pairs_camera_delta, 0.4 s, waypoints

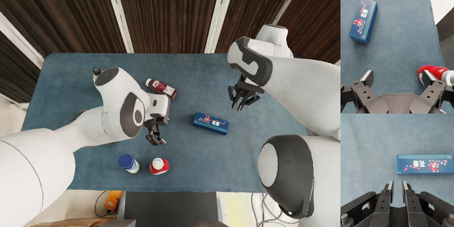R 287 -32 820, -14 74 66, -95 -29 12, 16. L -22 65 719, 41 48 78, -12 87 -47, 85. Camera 863, 0 -39 -92

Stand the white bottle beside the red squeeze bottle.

R: position x=+0 y=+0 z=+0 grip=+1 | L: position x=-124 y=+73 z=-89 rotation rx=+4.1 ry=-26.6 rz=-3.9 grip=+1
